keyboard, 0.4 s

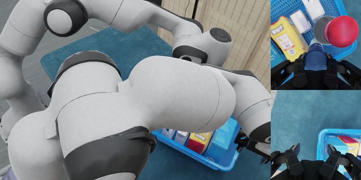R 372 708 318, 0 100 0, -86 0 52, 66. L 257 770 582, -1 100 0, -49 0 87, 42. Camera 947, 0 77 64, 100 0 0

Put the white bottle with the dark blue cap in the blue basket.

L> r5 w1 z14
